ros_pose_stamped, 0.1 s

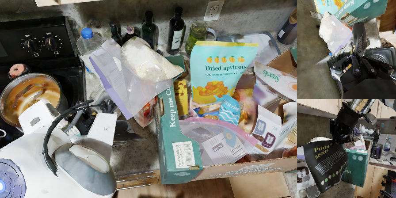R 438 336 400, 58 -6 -81, -80 11 -58, 7. Camera 217 167 1011, 44 3 -90, 9 -100 1
pose: {position: {x: 0.4380, y: 0.3359, z: 0.3995}, orientation: {x: -0.629, y: 0.714, z: -0.225, w: 0.209}}
gripper: {position: 0.0072}

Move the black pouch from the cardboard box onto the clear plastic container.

pose: {position: {x: 0.4405, y: 0.3286, z: 0.3516}, orientation: {x: -0.637, y: 0.702, z: -0.229, w: 0.222}}
gripper: {position: 0.0067}
